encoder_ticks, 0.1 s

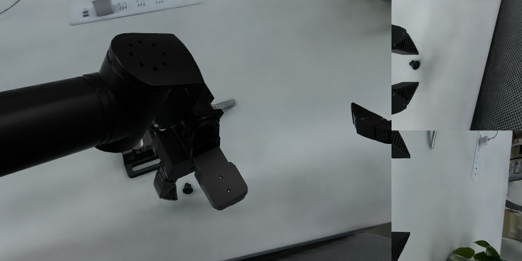R joints 4 -15 -21 -138 11 73 49, 485 -351 147, 79 21 -58, 26 -97 1, 108. L joints -102 8 -124 -77 11 -10 -62, 431 -22 54, 1 1 -100, -24 97 1, 45. Camera 155 24 780, 46 -10 -88, -22 -98 0
2089,1881,1805,477,2172,2882,2602,108,892,2134,635,1168,2168,1935,1338,45

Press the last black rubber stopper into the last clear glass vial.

2089,1881,1805,477,2172,2882,2602,108,914,2138,658,1190,2139,1896,1326,45
